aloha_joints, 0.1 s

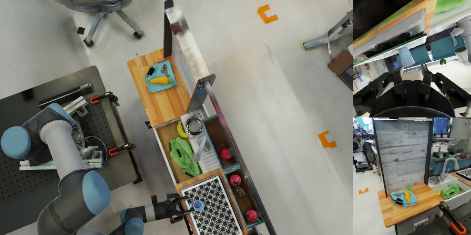R joints -251 -33 98 -48 29 5, 528 -463 122, 98 -15 -14, 19 93 33, 55. Camera 533 -297 1481, 6 17 -98, 94 -33 0
[-4.383, -0.585, 1.714, -0.846, 0.502, 0.089, 0.64]

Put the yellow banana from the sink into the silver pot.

[-4.378, -0.641, 1.716, -0.634, 0.539, 0.124, 0.60]
